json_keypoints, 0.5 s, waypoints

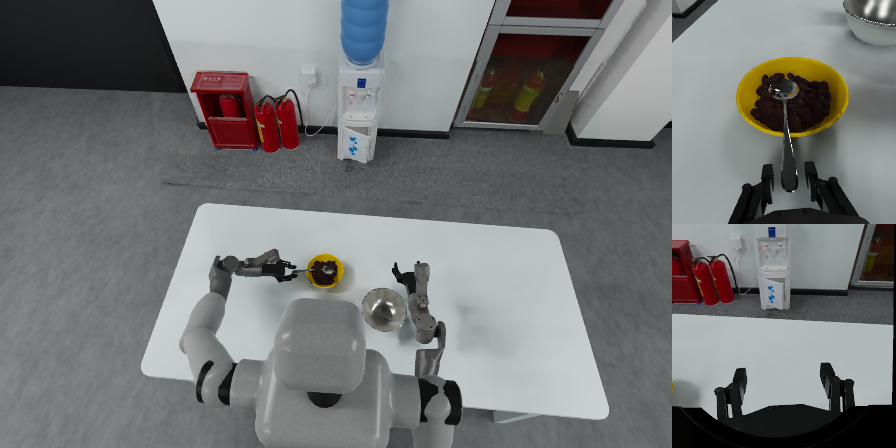R 468 -237 223, 95 12 -27, 14 -99 2, 72. L 492 178 52, 23 -86 -45, -97 -25 0, 31. Camera -123 -23 1349, 55 3 -83, 8 -100 1
{"right": {"points": [353.9, -251.8, 255.7, 462.0, -191.2, 221.8, 474.6, -282.7, 223.9]}, "left": {"points": [464.7, 281.1, 106.4, 467.7, 171.1, 52.2, 516.5, 184.0, 52.3]}}

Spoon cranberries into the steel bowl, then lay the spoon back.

{"left": {"points": [465.7, 274.8, 103.1, 482.9, 169.0, 48.3, 502.2, 174.1, 48.2]}}
